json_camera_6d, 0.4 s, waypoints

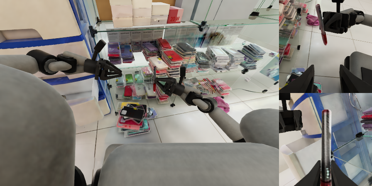R 87 -64 499, -91 -41 12, 29 -40 87, 13. L -90 -88 438, 93 17 31, 19 51 -84, 33. Base. Camera 727, 0 -69 -72
{"right": {"position": [0.087, -0.064, 0.499], "rotation": [0.304, -0.823, -0.479, 0.293, -0.398, 0.869], "gripper": 0.013}, "left": {"position": [-0.090, -0.088, 0.438], "rotation": [0.305, -0.841, -0.447, 0.185, 0.513, -0.838], "gripper": 0.033}, "base": [0.000, 0.000, 0.000]}

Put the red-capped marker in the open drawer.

{"right": {"position": [0.067, -0.075, 0.466], "rotation": [0.424, -0.775, -0.469, 0.239, -0.404, 0.883], "gripper": 0.011}, "left": {"position": [-0.047, -0.097, 0.441], "rotation": [0.191, -0.872, -0.452, 0.163, 0.482, -0.861], "gripper": 0.034}, "base": [0.000, 0.000, 0.000]}
